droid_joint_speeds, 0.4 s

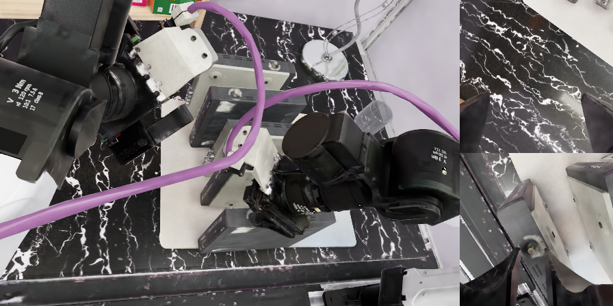R joints 62 84 81 -59 0 -1, 147 -18 209, 21 42 -88, 89 -45 0, 23. L joints -21 69 76 -52 15 36, 283 173 281, 56 -48 -67, -80 -53 -28, 86. Camera 5 202 697, 42 -33 -85, -14 -94 29

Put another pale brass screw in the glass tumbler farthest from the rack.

[0.00, 0.00, 0.00, 0.00, 0.00, 0.00, 1.00, 0.00, 0.00, 0.00, 0.00, 0.00, 0.00, 0.00]
